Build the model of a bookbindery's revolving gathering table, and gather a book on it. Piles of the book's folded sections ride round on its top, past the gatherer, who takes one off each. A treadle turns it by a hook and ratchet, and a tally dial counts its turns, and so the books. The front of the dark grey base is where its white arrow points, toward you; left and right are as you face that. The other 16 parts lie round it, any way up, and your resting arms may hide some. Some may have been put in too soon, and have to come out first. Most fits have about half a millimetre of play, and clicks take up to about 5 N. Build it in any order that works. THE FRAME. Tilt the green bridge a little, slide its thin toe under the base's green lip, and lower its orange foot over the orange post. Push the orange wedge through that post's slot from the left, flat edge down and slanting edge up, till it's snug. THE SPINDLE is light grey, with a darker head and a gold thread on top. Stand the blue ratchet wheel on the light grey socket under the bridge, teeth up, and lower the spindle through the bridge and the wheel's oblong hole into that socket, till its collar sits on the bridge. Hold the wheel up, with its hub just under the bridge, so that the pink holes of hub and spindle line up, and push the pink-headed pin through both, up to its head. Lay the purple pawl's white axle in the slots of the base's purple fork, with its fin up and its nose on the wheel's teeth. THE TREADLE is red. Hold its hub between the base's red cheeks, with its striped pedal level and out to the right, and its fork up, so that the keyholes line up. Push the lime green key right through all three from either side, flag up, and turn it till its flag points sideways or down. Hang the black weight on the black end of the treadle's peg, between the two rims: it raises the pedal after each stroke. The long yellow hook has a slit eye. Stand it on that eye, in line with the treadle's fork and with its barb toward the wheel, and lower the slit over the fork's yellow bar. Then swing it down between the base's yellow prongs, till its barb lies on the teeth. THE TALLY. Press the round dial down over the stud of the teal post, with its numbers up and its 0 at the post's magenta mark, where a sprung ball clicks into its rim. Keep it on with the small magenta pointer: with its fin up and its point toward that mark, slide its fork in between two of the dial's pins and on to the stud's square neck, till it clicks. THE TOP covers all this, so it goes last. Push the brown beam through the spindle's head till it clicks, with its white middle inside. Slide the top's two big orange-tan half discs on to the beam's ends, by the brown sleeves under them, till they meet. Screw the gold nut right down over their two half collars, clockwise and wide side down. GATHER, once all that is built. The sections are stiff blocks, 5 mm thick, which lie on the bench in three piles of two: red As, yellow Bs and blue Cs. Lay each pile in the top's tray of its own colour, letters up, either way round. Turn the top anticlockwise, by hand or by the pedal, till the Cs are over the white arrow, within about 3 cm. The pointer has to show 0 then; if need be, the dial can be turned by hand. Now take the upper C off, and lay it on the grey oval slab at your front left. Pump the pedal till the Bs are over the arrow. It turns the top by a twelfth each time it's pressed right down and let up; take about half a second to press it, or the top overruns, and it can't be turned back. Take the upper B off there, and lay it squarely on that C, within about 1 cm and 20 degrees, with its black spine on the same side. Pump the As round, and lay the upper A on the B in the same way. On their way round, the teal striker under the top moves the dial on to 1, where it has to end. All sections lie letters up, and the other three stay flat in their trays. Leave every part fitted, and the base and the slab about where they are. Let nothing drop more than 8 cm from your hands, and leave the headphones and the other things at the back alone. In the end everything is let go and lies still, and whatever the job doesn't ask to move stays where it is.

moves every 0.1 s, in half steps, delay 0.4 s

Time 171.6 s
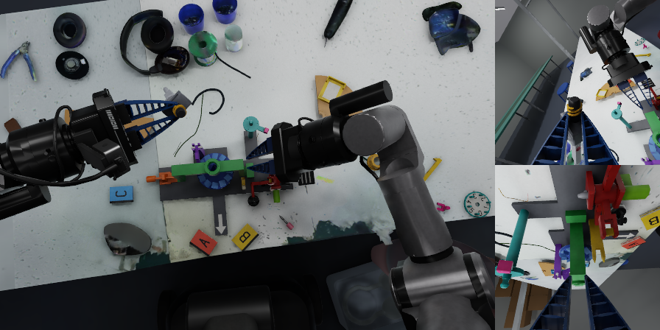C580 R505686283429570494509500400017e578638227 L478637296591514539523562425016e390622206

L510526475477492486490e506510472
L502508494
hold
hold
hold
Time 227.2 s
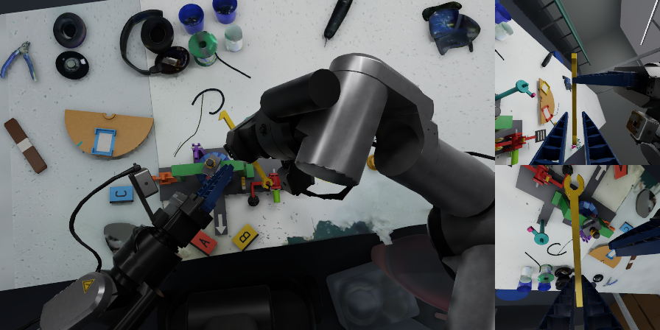C580 R500650291460590519424479439008e582612250 L498651276561511578538409483019e401639181

L509504511
L509504511
L507504511
L505504510
L505504508
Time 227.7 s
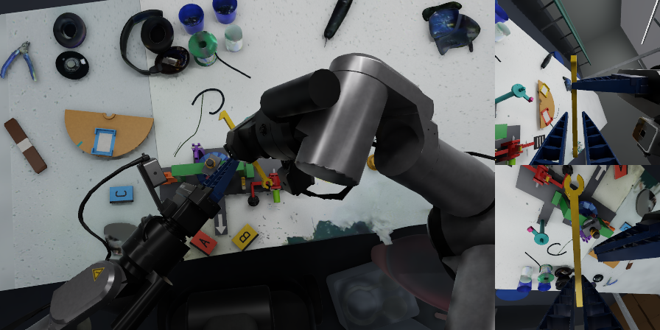C580 R500650291460590519424479439008e582612250 L500652280561511578540410482019e403641186

L506504506
L506502506
L506502506
L506504506
L506504504
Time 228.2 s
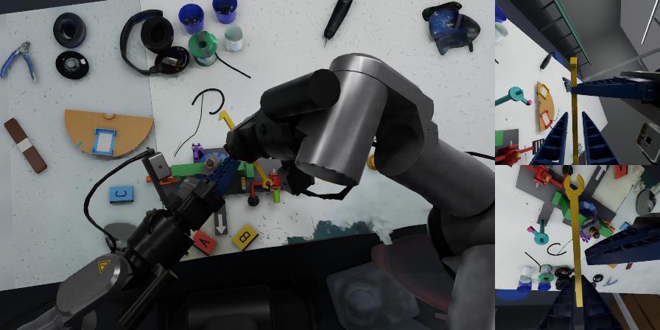C580 R500650291460590519424479439008e582612250 L502652283561511578540410482019e404642189

L506504504
L506504506
L506504506
L506502506
L506502506
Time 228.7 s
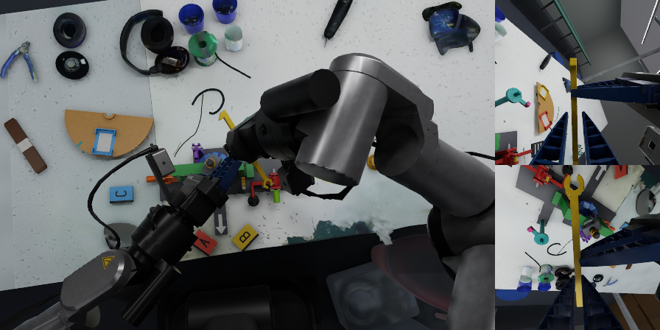C580 R500650291460590519424479439008e582612250 L503653284561511578540410482019e406642191

L504504506
L502504502
hold
hold
hold
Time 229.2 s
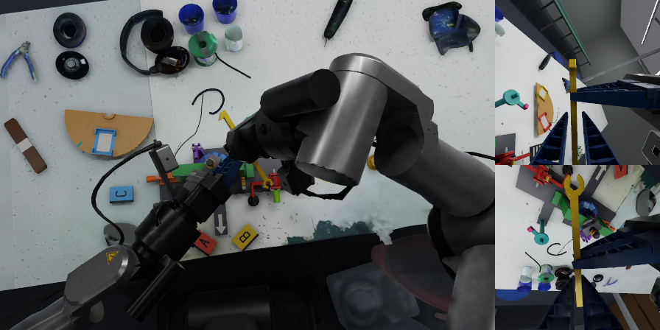C580 R500650291460590519424479439008e582612250 L504653286561511578540410482019e407643193

L502500500500500502481
L502500500500500502481
L500498500500500500494
L500500500500500500494
L500500500500500500494
hold
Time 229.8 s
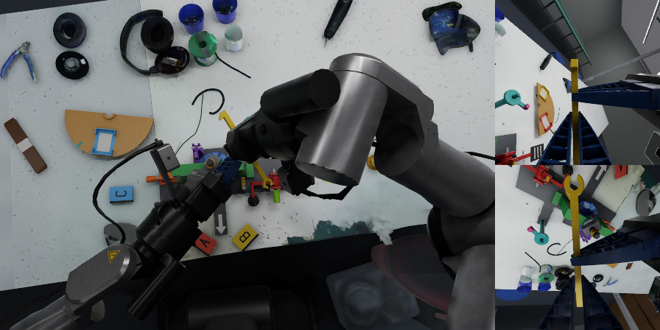C580 R500650291460590519424479439008e582612250 L505653286561512578540410482007e407643193

hold
hold
hold
R500500498500500500514
R500500498500500500508
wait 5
